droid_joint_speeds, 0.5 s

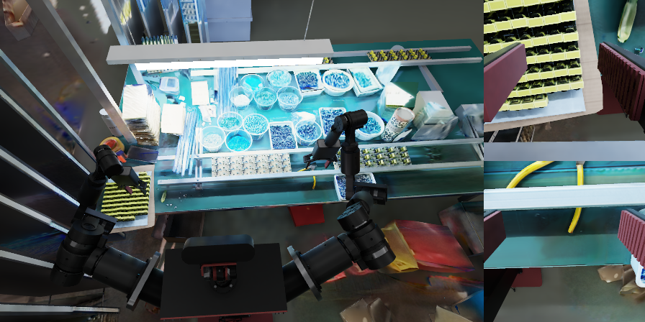R joints -69 61 126 -111 44 141 16, 454 -432 138, 3 1 -100, -1 -100 -1, 86. L joints 52 72 -87 -113 -49 135 -51, 375 419 112, 0 -1 -100, -9 -100 1, 60. Camera -151 -43 1285, 50 -3 -87, -5 -100 0

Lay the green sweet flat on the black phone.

[0.00, 0.00, 0.00, 0.00, 0.00, 0.00, 0.00, 0.00, -0.06, 0.20, 0.42, 0.26, 0.21, -0.34, 0.07, 0.64]
